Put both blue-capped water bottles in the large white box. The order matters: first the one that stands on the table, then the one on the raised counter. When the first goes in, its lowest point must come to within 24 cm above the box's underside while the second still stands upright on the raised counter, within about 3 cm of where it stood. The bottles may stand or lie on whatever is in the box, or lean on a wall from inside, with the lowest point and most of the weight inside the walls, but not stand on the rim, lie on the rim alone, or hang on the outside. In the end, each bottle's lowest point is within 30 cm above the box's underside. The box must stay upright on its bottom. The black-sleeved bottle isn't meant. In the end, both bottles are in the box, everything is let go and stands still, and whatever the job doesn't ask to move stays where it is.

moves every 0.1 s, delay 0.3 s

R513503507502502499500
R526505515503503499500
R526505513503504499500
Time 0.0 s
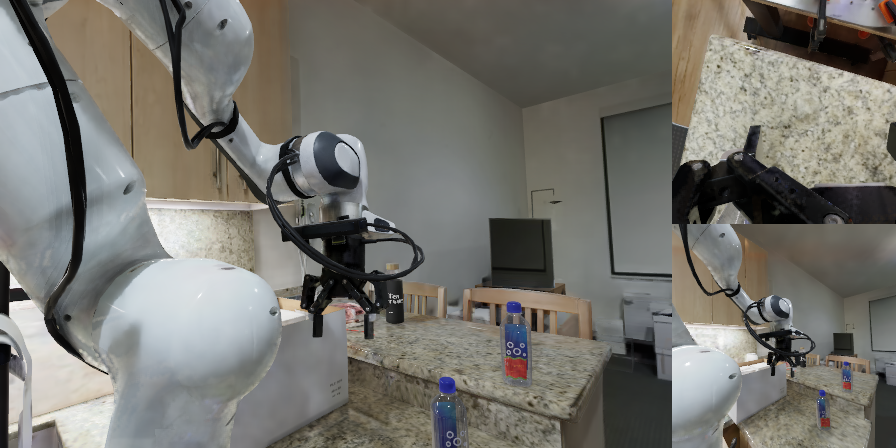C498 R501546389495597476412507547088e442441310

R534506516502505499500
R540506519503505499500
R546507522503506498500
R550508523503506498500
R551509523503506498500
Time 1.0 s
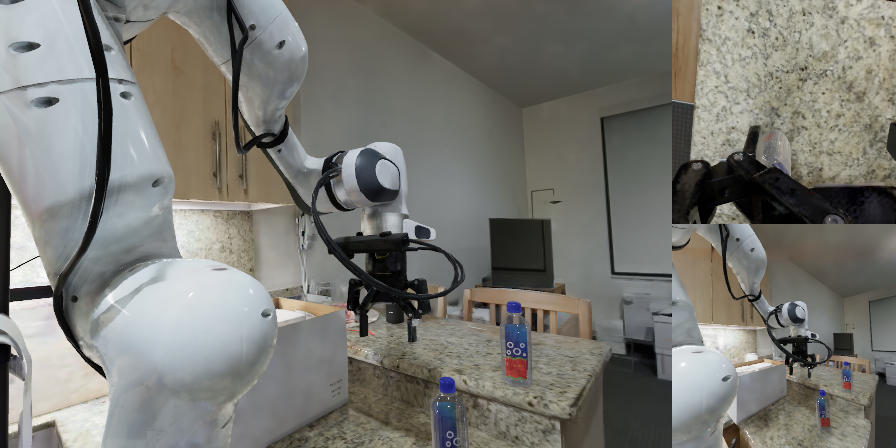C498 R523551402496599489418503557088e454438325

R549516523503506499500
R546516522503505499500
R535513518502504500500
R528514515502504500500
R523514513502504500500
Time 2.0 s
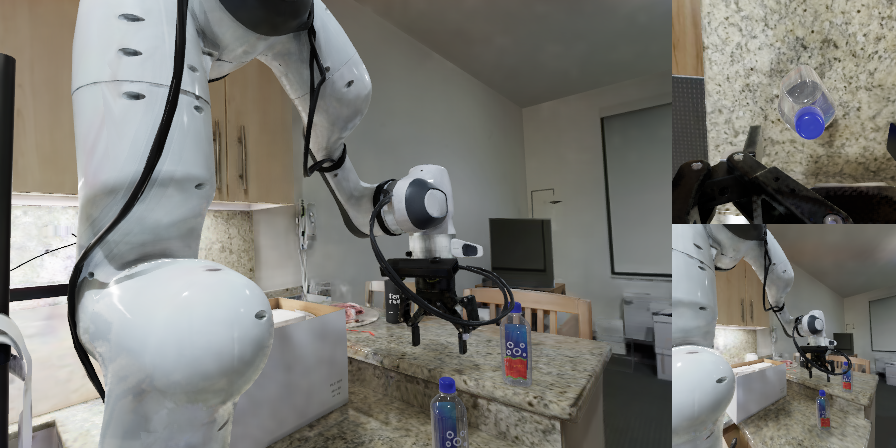C498 R547561415500600497424502564088e472439342

R511507506502503501500
R510507506502503501500
R509507505502503501500
R507505504501503501500
R506503502
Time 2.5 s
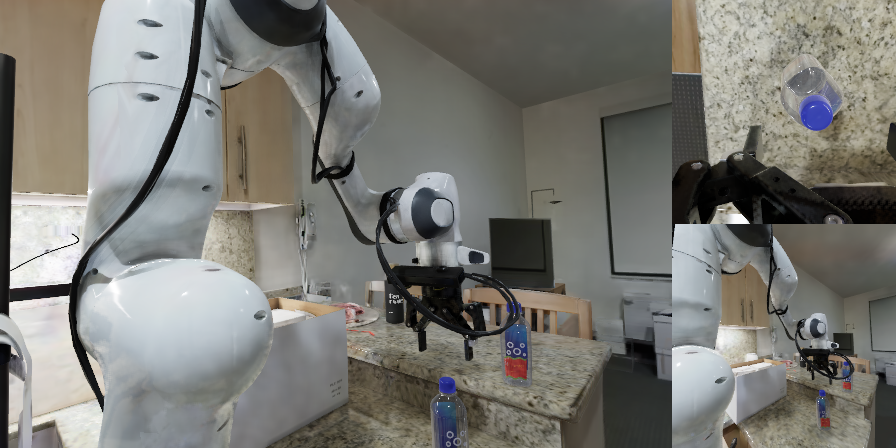C498 R551564418501600499425501566088e476440345

R505501502
R504500501
R504500501
R503501501
R503501501
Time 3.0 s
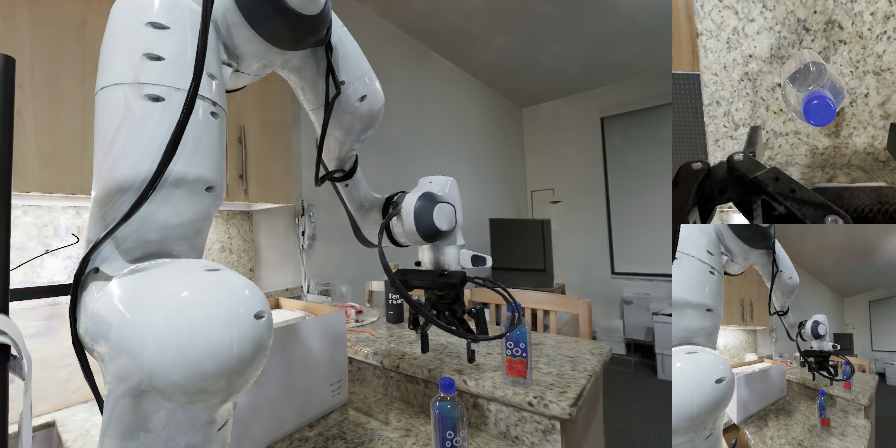C498 R552565418501600500426501567088e477441346

R502501501
hold
hold
hold
R498499499
R498499499
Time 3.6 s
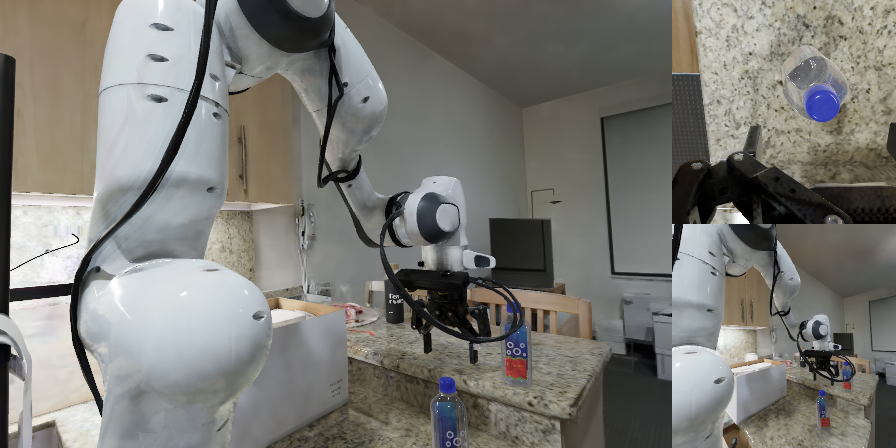C498 R553566419500600500427500568088e478441347

R498499499
R498499499
R498499499
hold
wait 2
R498509500
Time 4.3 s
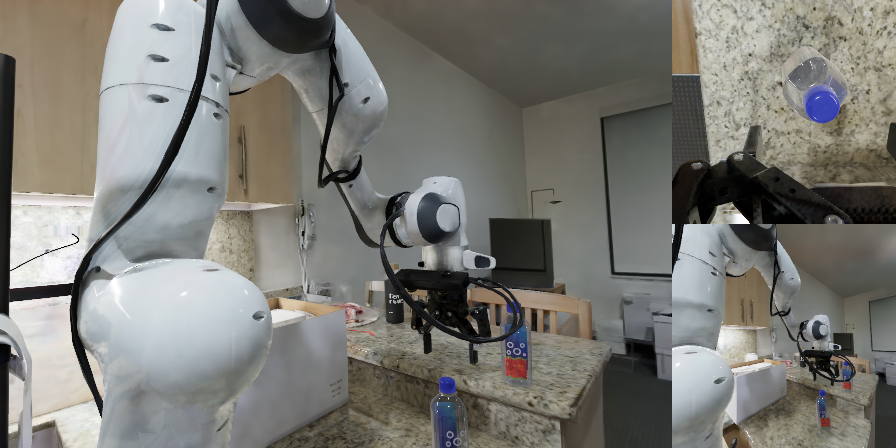C498 R553566419500600500427500568088e478441347

R497517501
R496524501
R497523501
R498523501
R499520501
R499518501
R499517502
R499516502
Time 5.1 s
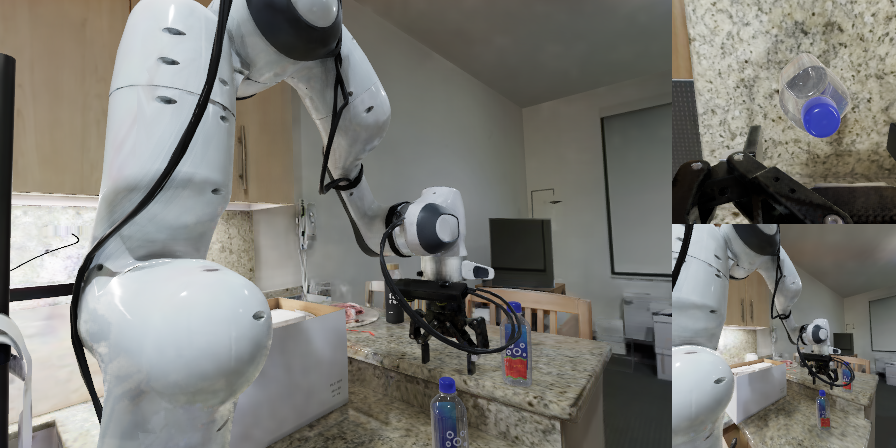C498 R552571419499600499427500568088e480442349

R499516502
R499516501
R499514501
R499511501
R499508501
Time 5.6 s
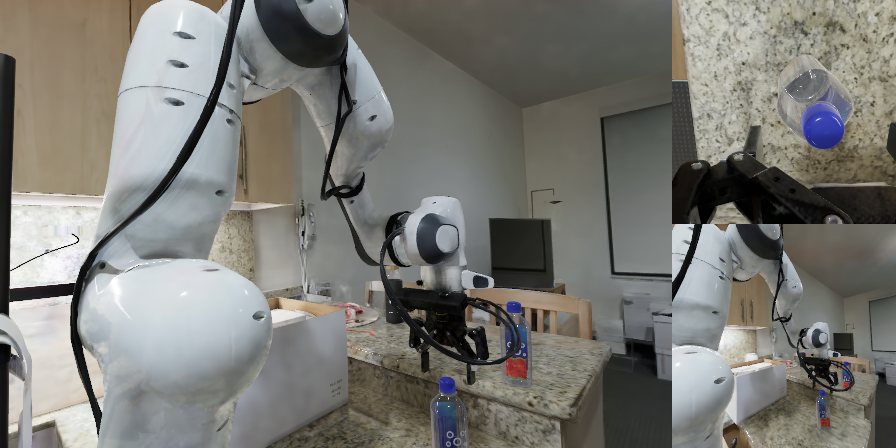C498 R551575419499600499427500568088e482443351

R499506501
R499505501
R499505501
R499503500
R499502501
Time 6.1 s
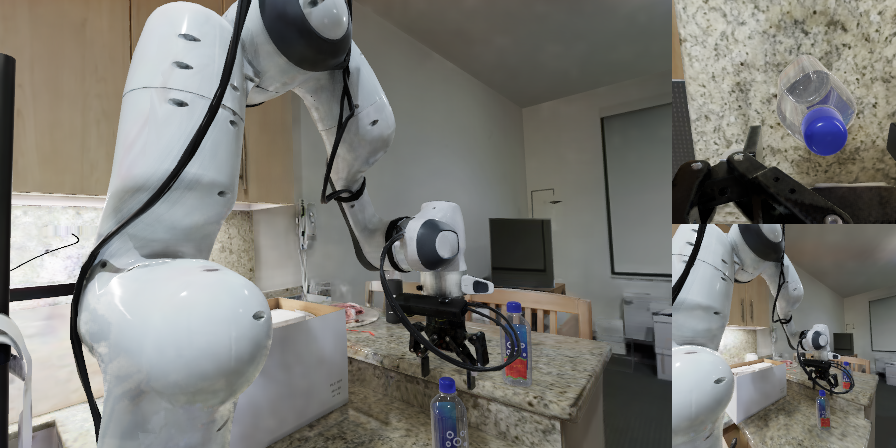C498 R551577419499600499427500568088e482444352

hold
hold
hold
R501499500500500500460
R501499499500500500460
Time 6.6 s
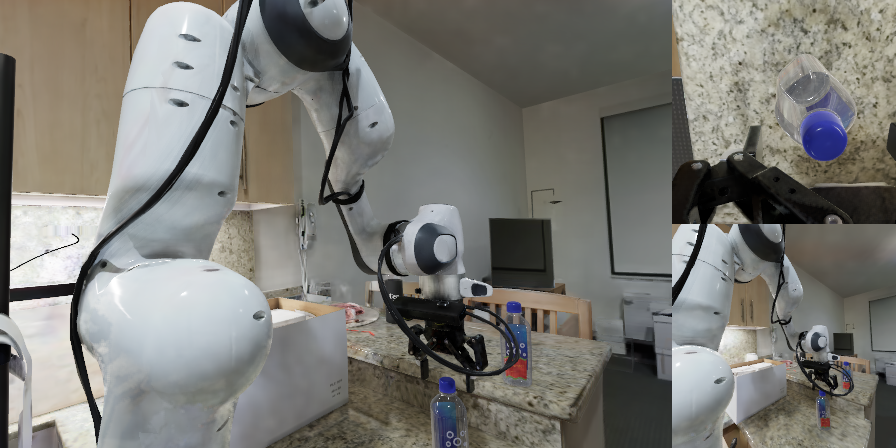C498 R551579419500600500427500568088e482444352

R501499499500500500460
R501499499500500500460
R501499499500500500460
R501499499500500500460
R501499500500499500460
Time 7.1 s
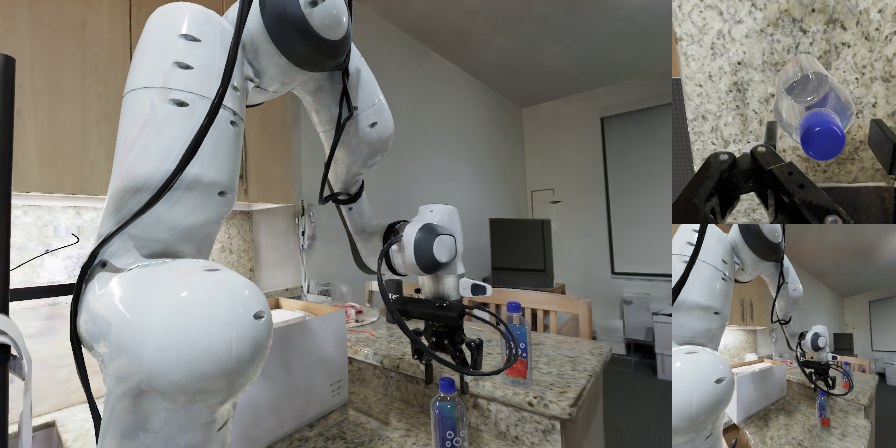C498 R551579419500600500427500568063e482444352

R500499500500499500461
R500500500500499500470
R500500500500499500470
R500500500500499500470
hold
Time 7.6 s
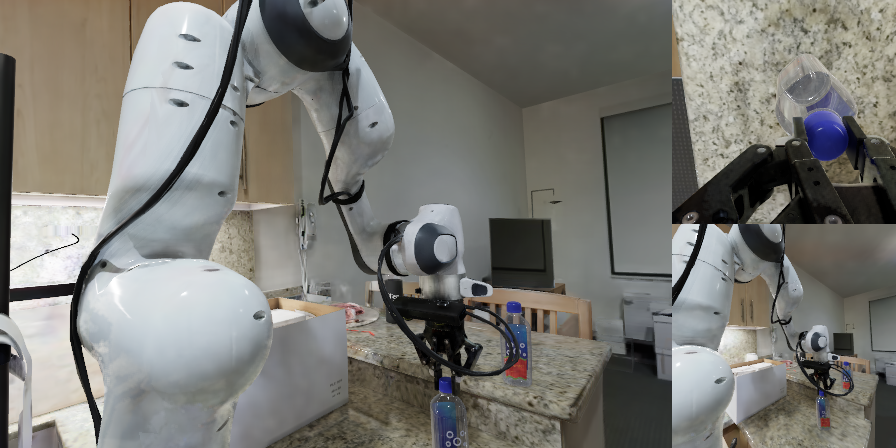C498 R551579419500600500427500568031e482444352

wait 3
R499490501
R499481501
R494465506
R489450510
R479439519
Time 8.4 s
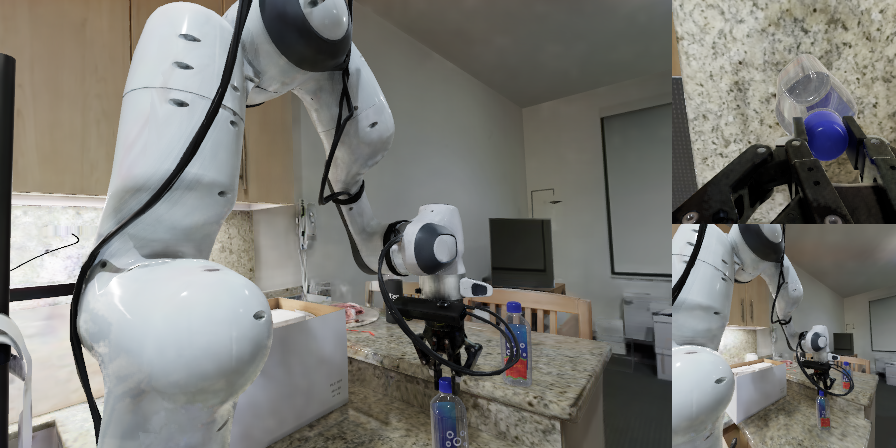C498 R551578419500600500426500568031e482443352

R470433526
R462434532
R458437534
R458439535499503500490
R460441534499503500490
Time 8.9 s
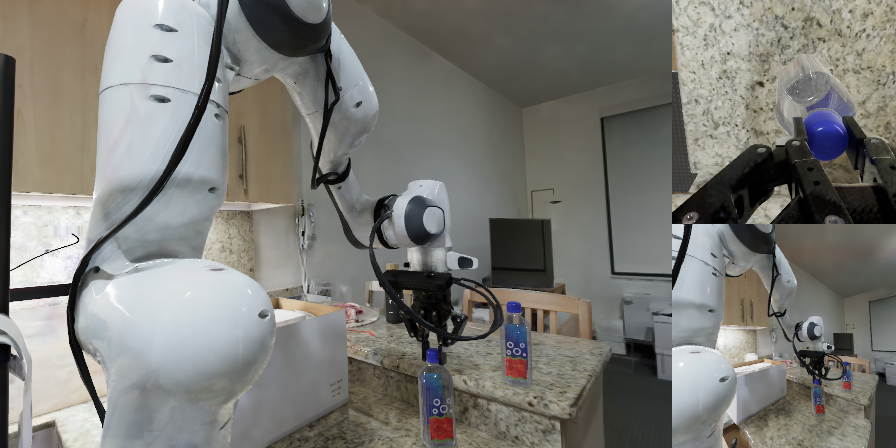C498 R545564425500600501425499566031e476441347

R462441534499503500490
R463442534499504500490
R463442535499504500490
R462442535499504500490
R462442536499504500490
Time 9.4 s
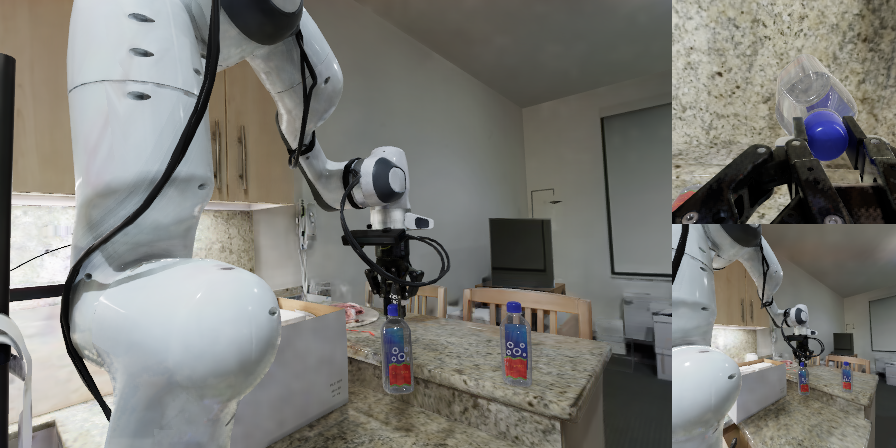C498 R529544439500600501424499565031e468439343

R463442536499503500490
R464442537499503500490
R464443538499504500490
R469448536499504500490
R473454534498504500490
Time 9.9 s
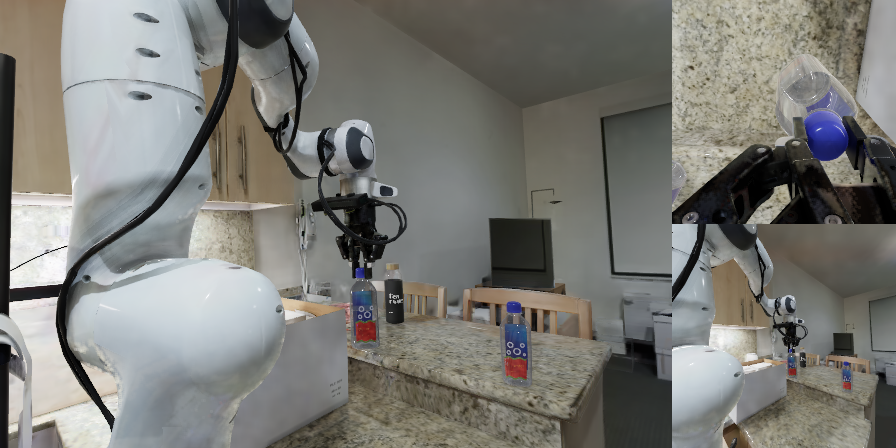C498 R513525453500600501424499565031e465439343

R486470524498504500490
R497483516498504500490
R506492509498504500490
R508496504498504499490
R508496502498504499490
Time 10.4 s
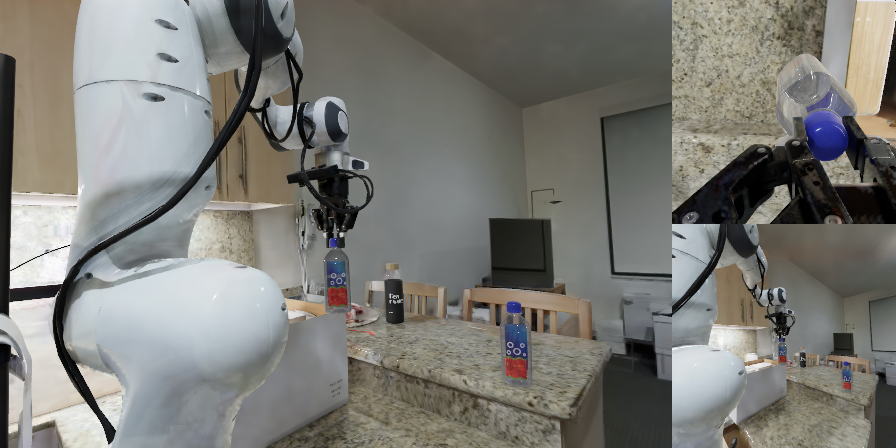C498 R500508463500600502424498565031e465439346

R507494501498504499490
R507494501498503499490
R506496501
R504499501
hold
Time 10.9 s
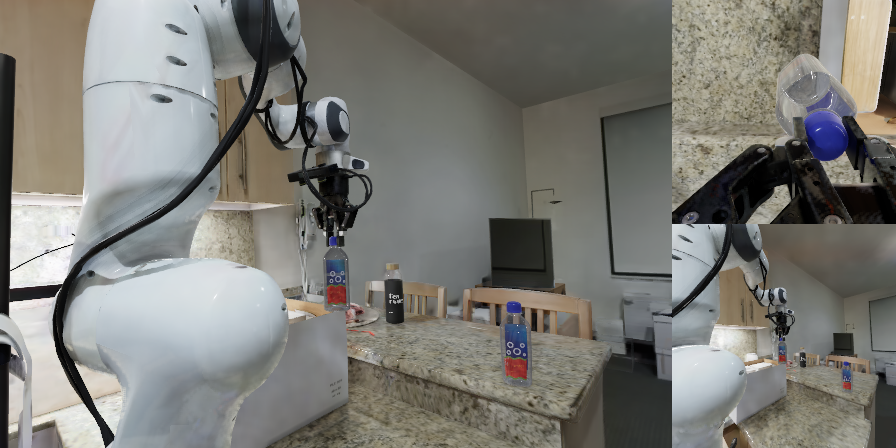C498 R500508465499600501426498567031e466440349

hold
hold
hold
hold
hold
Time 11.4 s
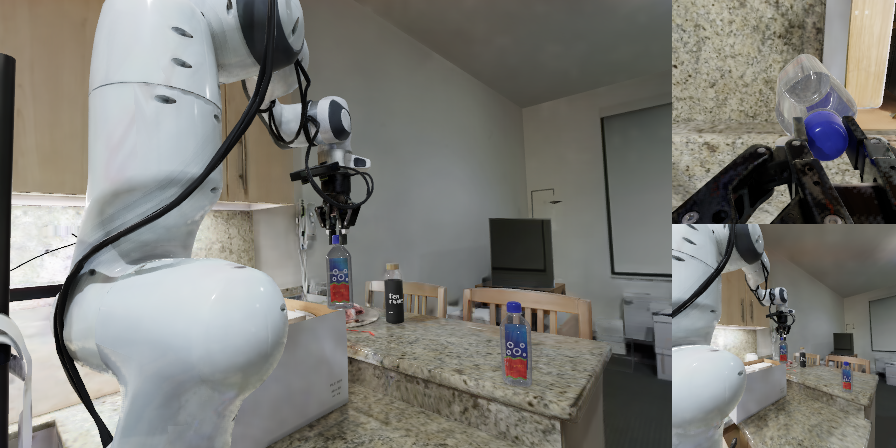C498 R502507465500600500427500568031e467440350

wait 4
R487495502
R474491506
R461489510
R454489512
R454490512
R455494512
R456498513
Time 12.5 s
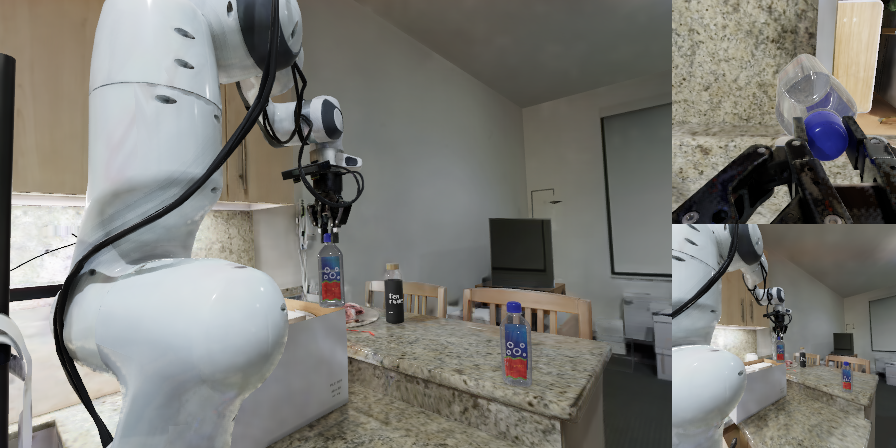C498 R495506467499600500427500568031e466440350

R456501514
R468502511
R473513511
R476524512
R475533513
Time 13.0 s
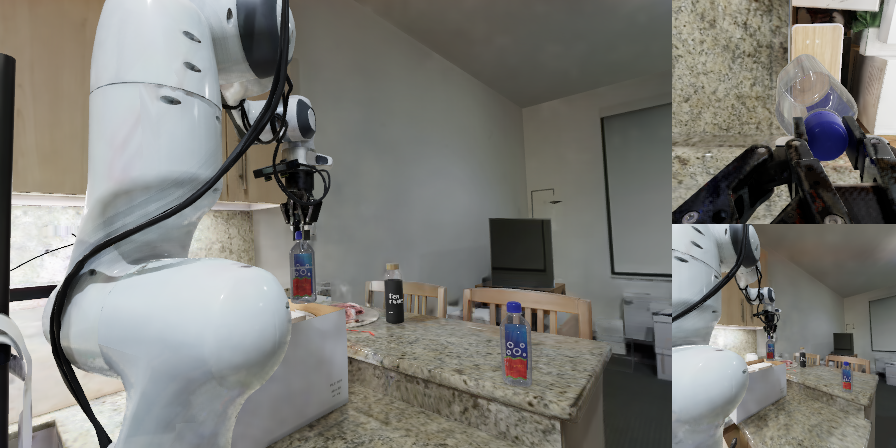C498 R477504471500600500426500568031e463440351

R480543512
R487550509
R494552505
R498540502
R499535501
